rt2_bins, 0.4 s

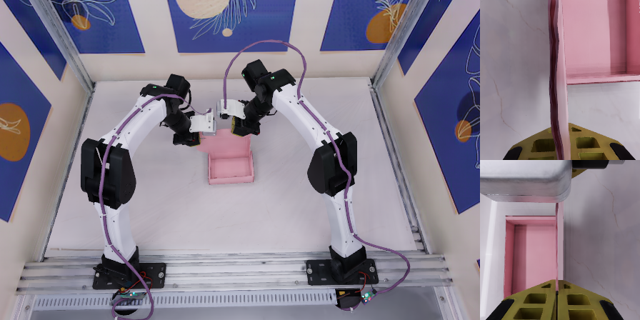R 388 -1 172, -2 55 -84, 100 5 1, 1. L 385 118 127, 6 -36 -93, -100 0 -6, 1. Camera -179 -11 955, 51 -1 -86, -2 -100 0

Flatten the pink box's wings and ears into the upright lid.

0 129 128 128 129 127 129 197 128 128 128 128 128 128 255
